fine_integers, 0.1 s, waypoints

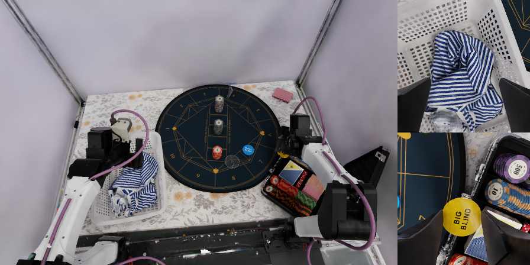R 323 -354 86, 54 -18 -82, -38 -93 -4, 49. L 306 245 185, 67 -22 -71, -28 -96 3, 88. Camera -101 15 930, 54 -3 -84, -9 -100 -2
32315,-35437,8594,28693,-5813,9037,4904,30555,24468,18514,27593,-3752,11254,8789

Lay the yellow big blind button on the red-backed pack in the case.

24802,-40780,8594,26580,-10053,8082,3576,30572,24482,18542,27591,-3744,11270,8800
